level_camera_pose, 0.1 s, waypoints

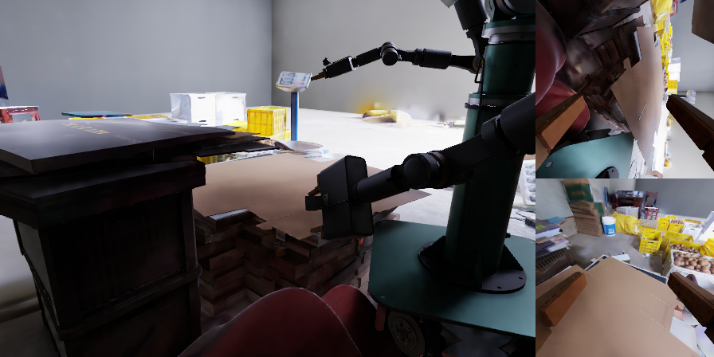R 192 1 1368, -88 35 33, 34 -4 94, 72. L 100 274 652, -40 53 74, -2 -82 57, 72. Camera 735, 0 29 96, 100 0 0
R548500592412535533534496594072 L525568413460553574498418557072

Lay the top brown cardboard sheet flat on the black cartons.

L524572417467552579499416555072
